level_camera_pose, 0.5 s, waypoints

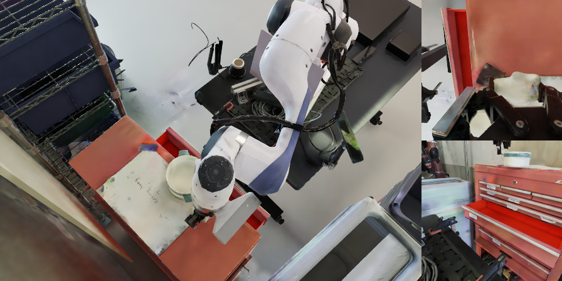R -14 967 261, -7 100 6, -67 0 -74, 56. Camera 1030, 0 89 45, 100 0 0
R497742315493600506433500426056

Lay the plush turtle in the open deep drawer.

R517745332483597515473510404015
